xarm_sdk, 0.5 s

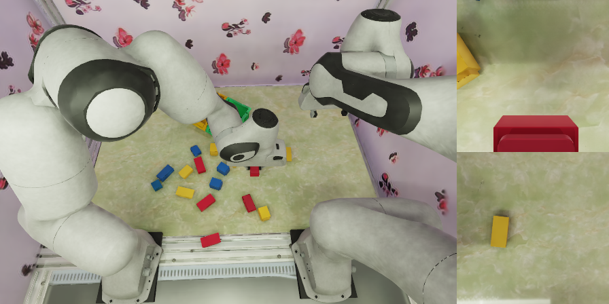R 327 -305 316, -2 -3 -100, 4 -100 3, 78. L 268 -103 87, 0 0 -100, -1 -100 0, 31. Camera -115 1 851, 51 -1 -86, -2 -100 0
right.set_servo_cartesian([326.8, -304.6, 316.1, 178.3, 1.0, 2.0])
right.set_gripper_position(850)
left.set_servo_cartesian([268.0, -102.9, 86.8, -179.9, 0.2, -0.8])
left.set_gripper_position(335)

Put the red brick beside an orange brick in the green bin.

left.set_servo_cartesian([304.3, -93.1, 105.8, -180.8, -0.8, 6.7])
left.set_gripper_position(135)
